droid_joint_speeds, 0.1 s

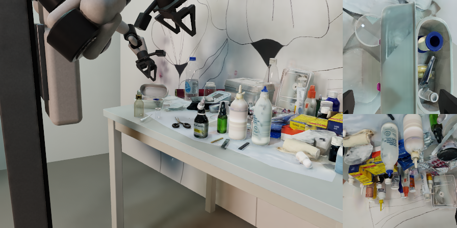R joints 51 82 115 -136 24 -66 -92, 281 -253 369, 57 1 -82, 2 100 3, 89. L joints -58 46 -64 -34 42 11 -78, 475 405 125, 10 -58 -81, -68 -63 36, 66. Camera -205 -1116 401, 45 85 -27, 89 -46 1

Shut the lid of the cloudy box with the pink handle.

[0.00, 0.00, 0.00, 0.00, 0.00, 0.00, 0.00, 0.01, 0.00, 0.01, 0.00, -0.02, -0.01, 0.03, 0.01, 0.25]
